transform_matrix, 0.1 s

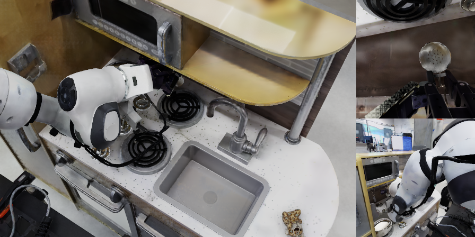R 806 73 121, 85 -21 -48, 27 96 5, 17. Camera 212 -341 990, 45 31 -84, 56 -83 0
matrix: -0.454 0.266 0.850 0.806 0.170 0.963 -0.211 0.073 -0.875 0.049 -0.482 0.121; gripper: 0.017

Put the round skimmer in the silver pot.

matrix: -0.457 0.256 0.852 0.800 0.173 0.965 -0.198 0.078 -0.873 0.057 -0.485 0.124; gripper: 0.000
